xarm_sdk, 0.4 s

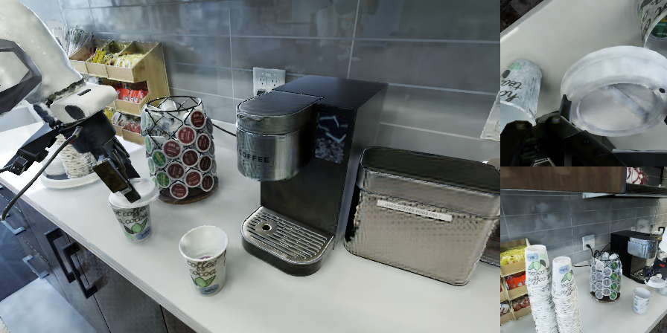R 411 -88 171, 27 -22 -94, 55 83 -4, 78. Camera 175 -558 474, 70 53 -48, 59 -80 -2
arm.set_servo_cartesian([411.1, -87.8, 170.6, -177.8, 20.5, 147.2])
arm.set_gripper_position(751)

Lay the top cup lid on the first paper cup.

arm.set_servo_cartesian([418.1, -149.6, 165.2, -178.9, 23.5, 146.9])
arm.set_gripper_position(372)
